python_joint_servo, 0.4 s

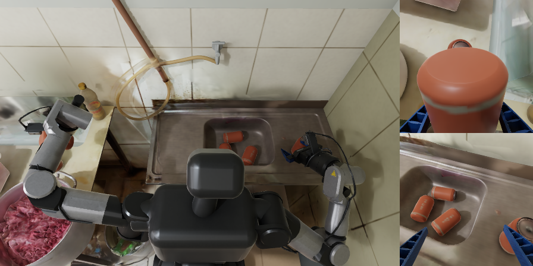R joints 16 -51 -58 -124 87 -78 67, 339 -415 346, 76 29 -58, 38 -93 3, 101. L joints -81 109 -66 -93 72 95 -19, 329 627 405, 7 63 -78, 96 16 21, 71. Camera -190 9 1264, 55 0 -84, 0 -100 0
right.servo_j([0.286, -0.897, -1.020, -2.166, 1.526, -1.367, 1.177])
right.gripper.move(0.101)
left.servo_j([-1.411, 1.894, -1.145, -1.629, 1.256, 1.656, -0.325])
left.gripper.move(0.071)

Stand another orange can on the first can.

left.servo_j([-1.383, 1.744, -1.307, -1.435, 0.996, 1.603, -0.277])
left.gripper.move(0.050)
